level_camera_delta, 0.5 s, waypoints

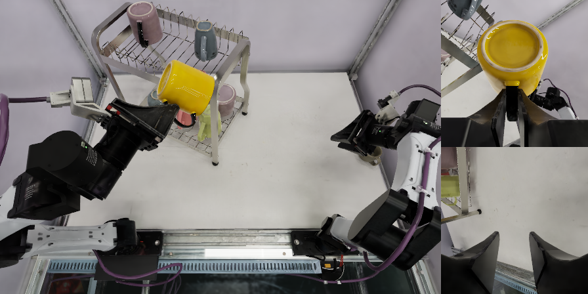R 345 650 392, -40 67 63, 73 64 -22, 39. L -107 372 297, 40 -4 92, 57 -77 -29, 13. Camera 848, -2 87 50, 100 2 0

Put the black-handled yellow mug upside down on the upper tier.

R628563531469504433501 L403443618522476552487
